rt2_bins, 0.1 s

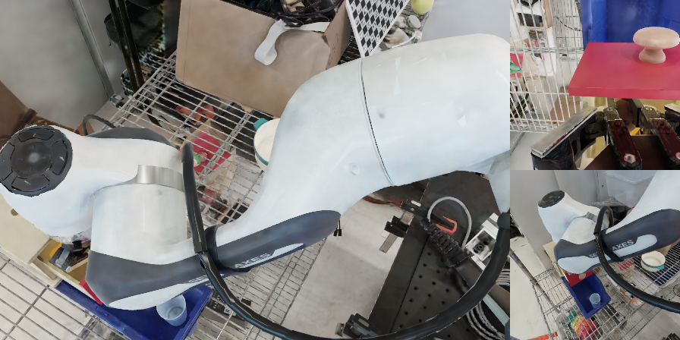R 767 289 177, 24 -9 -97, -4 99 -10, 22. Camera 393 402 847, 29 -45 -84, -84 -54 0

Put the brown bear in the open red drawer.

0 128 128 128 128 128 128 255
